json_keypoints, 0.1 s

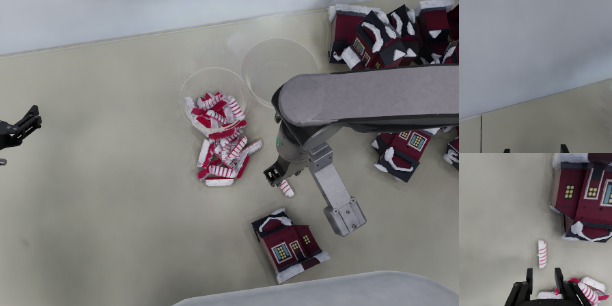R 327 -102 66, 1 -1 -100, -33 94 -1, 30. L 467 318 186, 80 -23 -56, -28 -96 -1, 70. Camera 112 36 855, 32 -6 -94, -17 -98 0
{"right": {"points": [326.1, -101.0, 185.7, 335.0, -125.3, 65.9, 318.7, -78.3, 65.5]}, "left": {"points": [371.2, 345.6, 253.1, 454.1, 274.9, 185.4, 479.5, 361.7, 186.2]}}

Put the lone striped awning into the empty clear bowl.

{"right": {"points": [325.7, -101.7, 183.8, 334.0, -125.9, 64.0, 317.8, -79.2, 63.6]}}
